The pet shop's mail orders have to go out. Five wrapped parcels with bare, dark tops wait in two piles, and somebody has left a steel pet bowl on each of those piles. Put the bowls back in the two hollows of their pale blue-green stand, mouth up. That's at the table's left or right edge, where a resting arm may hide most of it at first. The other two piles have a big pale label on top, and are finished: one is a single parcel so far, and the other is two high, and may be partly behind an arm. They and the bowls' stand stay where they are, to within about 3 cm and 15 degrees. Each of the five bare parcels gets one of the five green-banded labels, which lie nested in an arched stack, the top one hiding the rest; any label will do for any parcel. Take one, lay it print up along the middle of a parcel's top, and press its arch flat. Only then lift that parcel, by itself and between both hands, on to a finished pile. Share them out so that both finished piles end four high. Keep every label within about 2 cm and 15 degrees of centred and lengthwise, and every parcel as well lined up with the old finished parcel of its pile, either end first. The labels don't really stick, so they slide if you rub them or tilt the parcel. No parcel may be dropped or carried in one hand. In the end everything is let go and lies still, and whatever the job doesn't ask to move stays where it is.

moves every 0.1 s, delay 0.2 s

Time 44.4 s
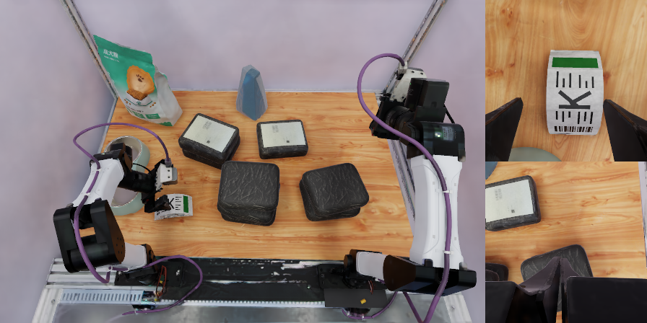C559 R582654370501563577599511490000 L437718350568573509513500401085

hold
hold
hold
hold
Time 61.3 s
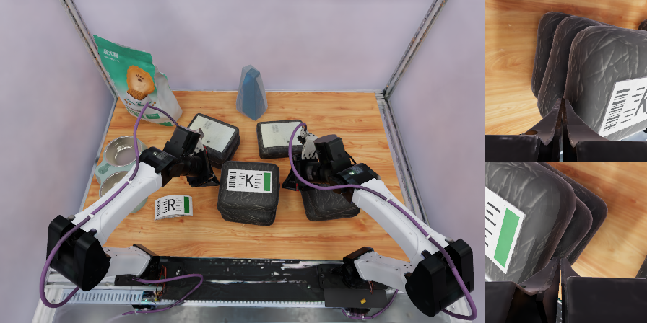C559 R526700351441570540580549534000 L474702353545582534586450507000

R500512496 L500501504503498500500
R500512496 L500500504503498500500
R500511496 L500500504503498500500
R500508497 L500499503
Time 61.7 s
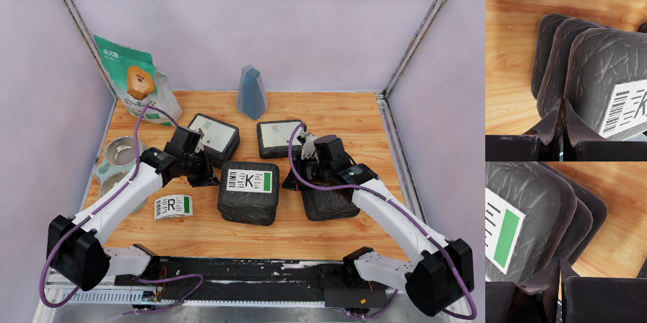C559 R526701351441570540580549534000 L474702353545582535586450508000

R499503498 L500498502
L499497501
L499498500
hold
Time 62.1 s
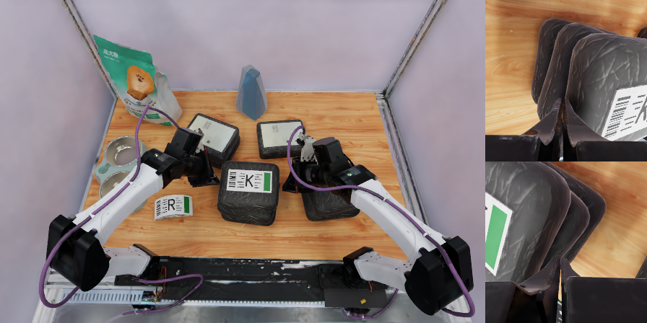C559 R526703350441571538581549533000 L474702354544582537586450509000

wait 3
L500501499
R500500499 L501501499
R497499499500500501500 L504500499500501499500
R494497499500499502500 L507499499500502498500
R490494500501498504500 L513496498500503496500
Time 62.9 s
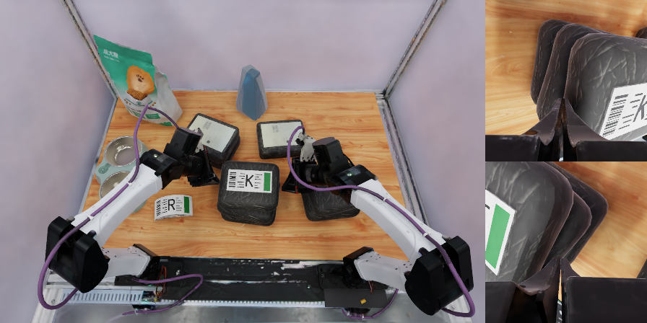C559 R526703350440571538580549534000 L474702354544581538586449508000

R487491500501498505500 L517494498500503494500
R484489501502498506500 L521492498500504493500
R484488502502499507500 L523490499500504492500
R483484504502499507500 L524486501501504491500
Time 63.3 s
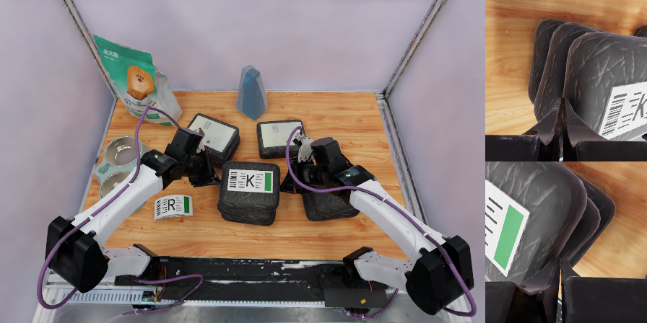C559 R524703349438569537578550537000 L475702354545581538586449507000

R483480506503500507500 L525483502501504490500
R483474506503500507500 L525477502501503491500
R484467506503500508500 L525471502501503491500
R484461506503500508500 L525465502501504490500
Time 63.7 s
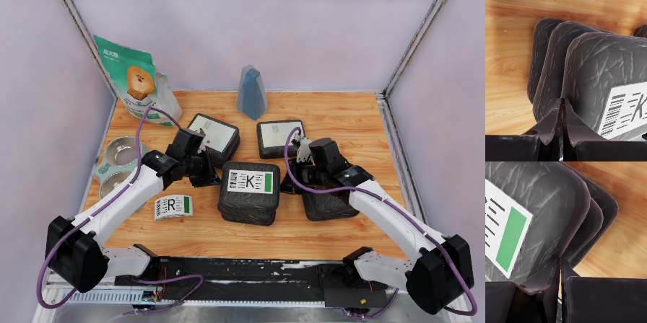C559 R523703349438570537578550537000 L475702354545581538586449507000

R484456506503499509500 L525461501501504490500
R483456507504499509500 L524465500501504490500
R483460506504499509500 L523470499500505490500
R483466506504499509500 L524478498499505490500
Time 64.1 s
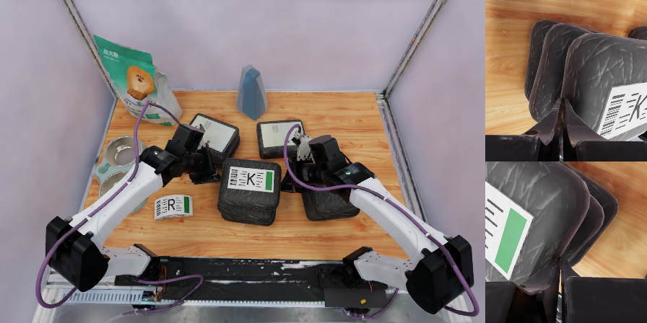C559 R523699349440571536579549536000 L476697354544581540586450507000

R483470506504499509500 L524481498499505490500
R484472506504499509500 L524483498499505490500
R484472507505499509500 L524483498500505489500
R484472507505499509500 L525482499500505489500
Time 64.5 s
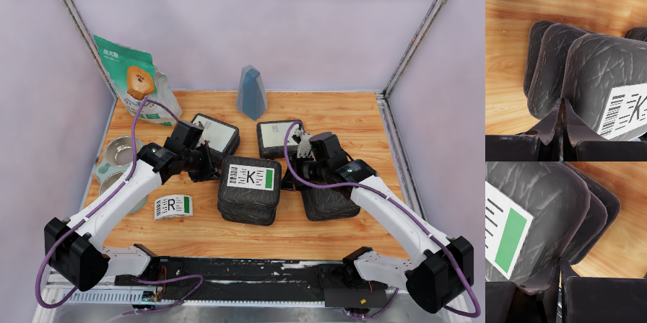C559 R523697349440571536579549535000 L475695354543581540586450508000

R484474507505499509500 L525482499500505489500
R485476506505498509500 L525481499500506489500
R485476506505498508500 L526481499500506489500
R485476507505498508500 L526481499500506489500
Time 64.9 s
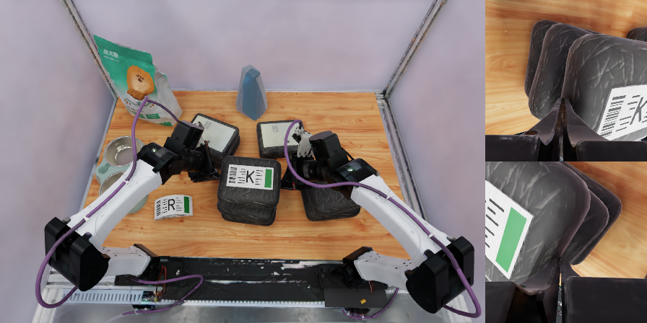C559 R523696349439571536579550535000 L475695354543581540587451508000

R487476510505496509500 L529479505502505488500
R489476513505495510500 L532477511503505487500
R494478521505494509500 L537477520503505487500
R498478528505494509500 L541475528504504486500
